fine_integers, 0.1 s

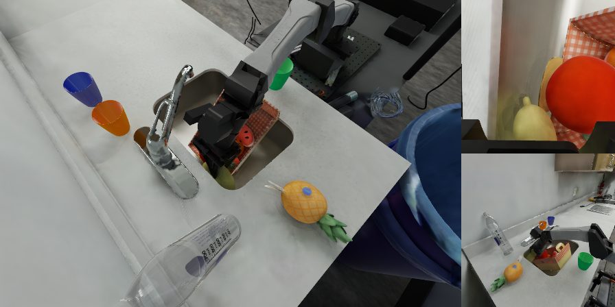R 628 105 -42, 46 -9 -88, -88 -12 -45, 41. Camera 757 289 515, -30 -33 -89, -74 67 0
62845,10479,-4213,-20952,18925,-6072,4068

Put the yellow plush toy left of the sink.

62564,10656,-3274,-20951,18916,-6099,27
